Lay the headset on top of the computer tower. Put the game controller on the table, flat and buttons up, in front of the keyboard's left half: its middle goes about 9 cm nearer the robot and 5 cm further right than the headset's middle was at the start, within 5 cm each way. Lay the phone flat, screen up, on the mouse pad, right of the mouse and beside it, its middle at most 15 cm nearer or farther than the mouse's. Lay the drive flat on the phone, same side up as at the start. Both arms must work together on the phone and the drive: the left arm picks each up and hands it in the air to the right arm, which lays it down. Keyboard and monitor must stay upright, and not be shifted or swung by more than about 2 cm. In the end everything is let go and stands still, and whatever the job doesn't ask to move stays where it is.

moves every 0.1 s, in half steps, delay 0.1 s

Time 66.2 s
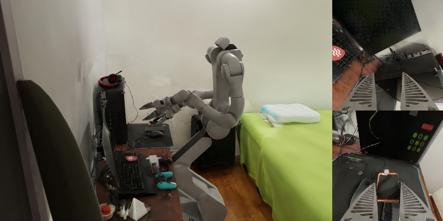C521 R477737803420560497481479596061e614656762 L457682713415547524469419549069e587661628

R583516555480518498500e512494481
R555510530488510499500e507496489
R525504511494504499500e505498494
R512504503
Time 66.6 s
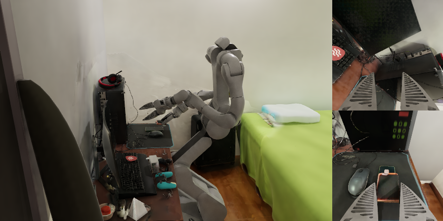C521 R489739812420560498491491599061e616655759 L457682713415547524469419549069e587661628

R508502503
R508502503
R508502503
R508502503
R504502502
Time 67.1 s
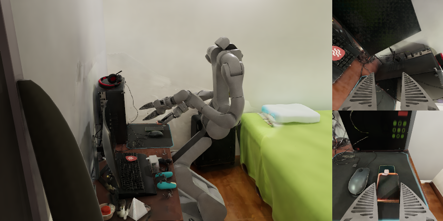C521 R490740812420560498492492599061e616655759 L457682713415547524469419549069e587661628

hold
hold
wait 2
R480506496
R458514494
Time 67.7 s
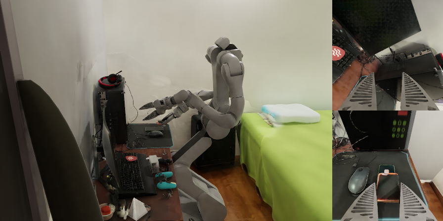C521 R490740813420560498492492599061e616655759 L457682713415547524469419549069e587661628

R443518490
R441518490
R445518490
R449520490
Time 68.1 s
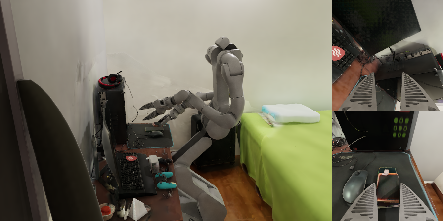C521 R482744811420560498492492599061e610658760 L457682713415547524469419549069e587661628

R462520494e472510513
R472518495e478508514
R482516498
R486514497
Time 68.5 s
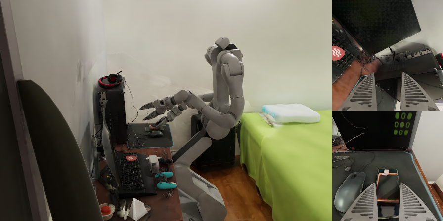C521 R476748811421561498492492599061e605660762 L457682713415547524469419549069e587661628

R490508497
R492502495
R492498495500498502516
R492498495500498502516
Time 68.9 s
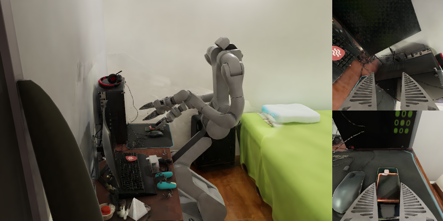C521 R476750811420561498492492599063e604660762 L457682713415547524469419549069e587661628

R492498495500498502511
R492498497
R496500498
R496500496
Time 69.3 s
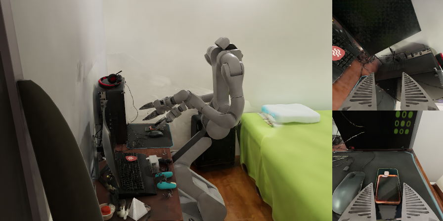C521 R475750811420560498492492599075e603660762 L457682713415547524469419549069e587661628

R498500496
R508474499
R518448502
R533438508500502498511
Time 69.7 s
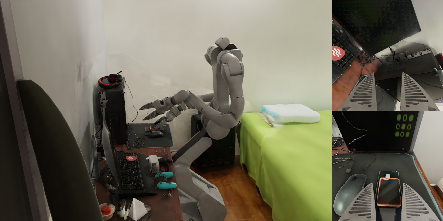C521 R475746810419559497491492599075e605660762 L457682713415547524469419549069e587661628

R543440513500502498511
R549438513500502498522
R553438516500502498517
R537464512500502498510
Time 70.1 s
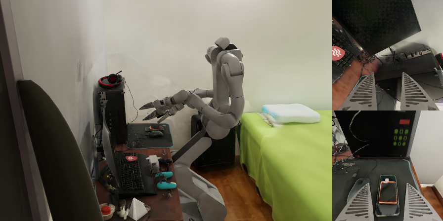C521 R481732811419559497491493599095e613657761 L457682713415547524469419549069e587661628

R519492508
R510502505
R508502505
R508502505
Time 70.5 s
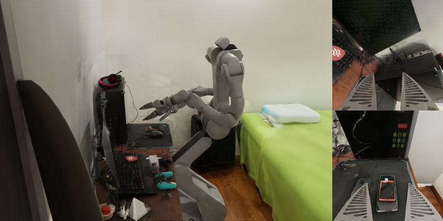C521 R484729811420559497491493599100e616655761 L457682713415547524469419549069e587661628

R508502505
R506502505
R502502504
hold
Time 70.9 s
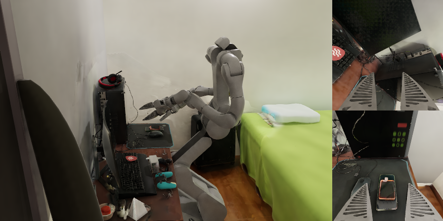C521 R484729812420560498492493599100e616655761 L457682713415547524469419549069e587661628

hold
hold
hold
hold
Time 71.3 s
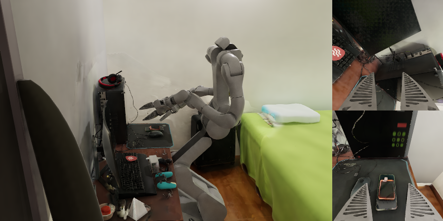C521 R484729812420560498492493599100e616655761 L457682713415547524469419549069e587661628

hold
hold
hold
hold
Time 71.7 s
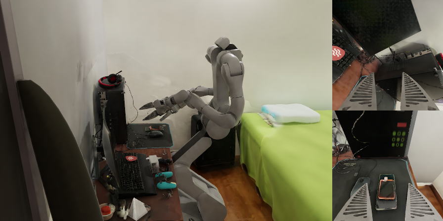C521 R485730812420560498492493599100e616655761 L457682713415547524469419549069e587661628

hold
hold
hold
hold
